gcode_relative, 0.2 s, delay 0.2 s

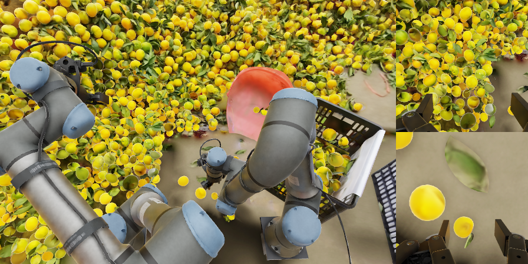R 268 -59 96, -1 -1 -100, 51 -86 0, 54. L 378 376 609, 47 -2 -88, 0 -100 2, 87. Camera -159 30 1239, 55 -2 -84, -3 -100 0

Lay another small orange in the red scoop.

T1 G91 G1 X0.6 Y0.0 Z0.6 A0.0 B0.0 C0.0 S53.4
